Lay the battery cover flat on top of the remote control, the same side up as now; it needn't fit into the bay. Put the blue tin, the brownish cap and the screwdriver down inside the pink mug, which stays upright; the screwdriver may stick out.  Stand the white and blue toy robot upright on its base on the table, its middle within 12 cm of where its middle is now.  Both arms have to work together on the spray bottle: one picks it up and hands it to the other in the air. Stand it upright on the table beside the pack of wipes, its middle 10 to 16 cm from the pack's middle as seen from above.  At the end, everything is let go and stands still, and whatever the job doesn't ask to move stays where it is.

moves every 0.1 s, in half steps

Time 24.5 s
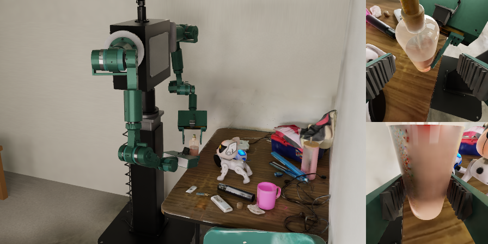C520 R516706695554527580583500444047e450649579 L513691698497571430400500505081e506649821 E500548

R498492532500494500490 L499508456
R500496515 L499504477
R500498506 L499500492
hold
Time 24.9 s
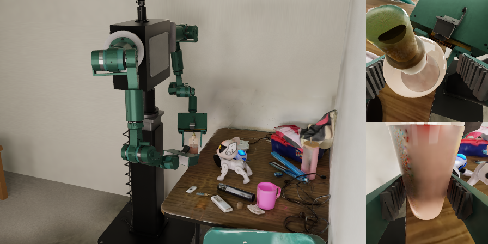C520 R516705698552527581584500446047e452649581 L513692694496571430400500505081e506650816 E500548

hold
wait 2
L504500501500500500460
L511500501501500502460
L510498499500500500464
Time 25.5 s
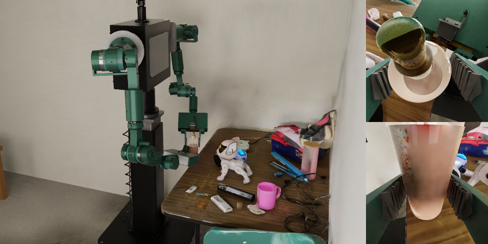C520 R515705698552527581584500446047e452649581 L514691694496571429400500505055e507650815 E500548

L508498499500500500476
L504500501500500500487
L500500500500500500488
L500500500500500500488
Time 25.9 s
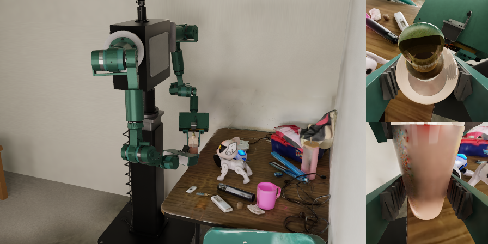C520 R515705698552527581584500446048e452649581 L515691693496571429400499505049e508650815 E500548

L500500500500500500488
R502500499500500500522
R500500500500500500522
R499500498500500500515
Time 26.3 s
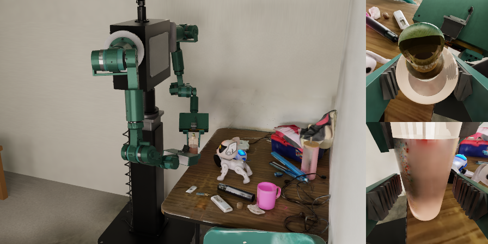C520 R516705698552527581584500446064e452649581 L515692694496571430400499505049e508650815 E500548

hold
hold
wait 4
R495496491
R490494482
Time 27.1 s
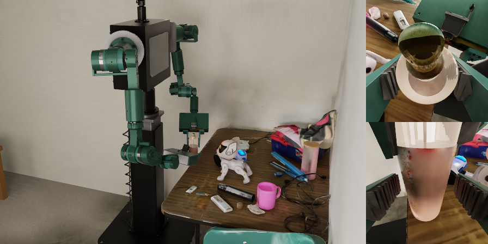C520 R515704698552526581584500446068e451648579 L515692694496571430400500505049e507650816 E500548

R480492471 L507496517500496500490
R475488460 L513492536500490500490
R472492450495500504500 L524488564500482500490
R472496446489500506500 L533486584500476500490
